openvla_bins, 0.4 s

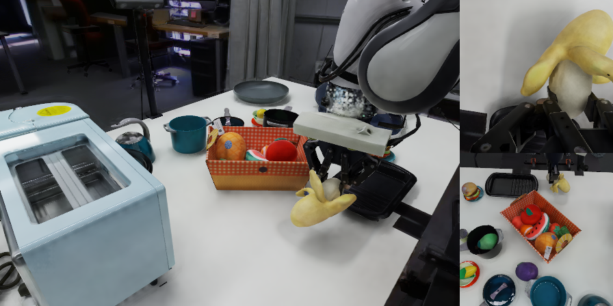R 203 70 570, 0 86 51, -82 -29 50, 32. Camera 454, 0 -86 -52

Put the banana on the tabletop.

128 139 134 128 128 128 1
